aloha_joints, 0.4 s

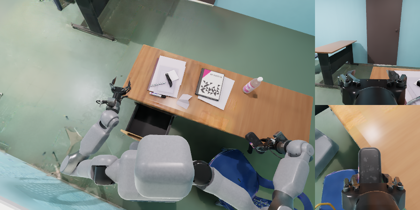R joints -153 30 114 84 18 -14 -78, 171 -674 76, 19 15 -97, 60 -80 -1, 64. L joints 60 -44 -19 -132 -57 32 -34, 544 212 218, 97 -13 -22, -14 -99 -2, 88. Camera 48 -11 1218, 31 0 -95, 2 -100 1
[1.050, -0.770, -0.327, -2.309, -0.988, 0.563, -0.598, 1.00, -2.667, 0.522, 1.984, 1.465, 0.322, -0.238, -1.366, 0.72]

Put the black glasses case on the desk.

[1.050, -0.770, -0.327, -2.309, -0.988, 0.563, -0.598, 1.00, -2.678, 0.277, 1.973, 1.345, 0.393, -0.462, -1.266, 0.25]
